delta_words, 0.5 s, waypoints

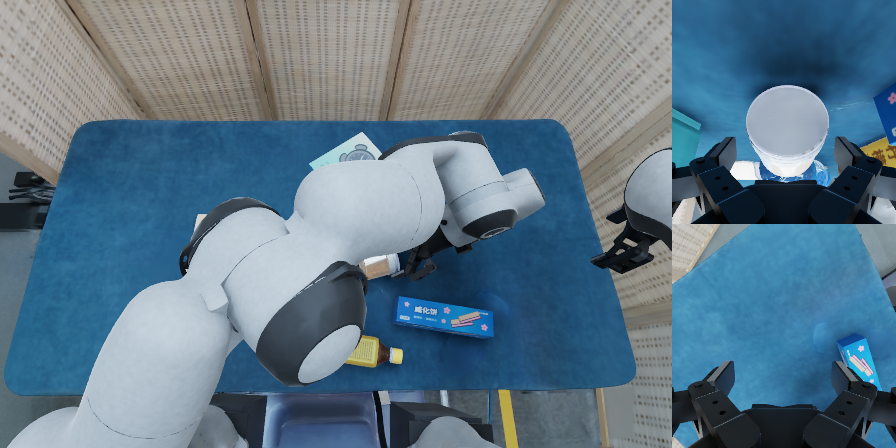R 466 560 199, 0 100 1, -53 0 -85, 85. L 135 780 235, -68 71 -18, 25 0 -97, 85. Camera 838, 2 93 37, 100 -2 0

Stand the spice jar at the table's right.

R right 0 tipaway 0 L left 13 down 25 near 4 tipaway 1 tipright 1
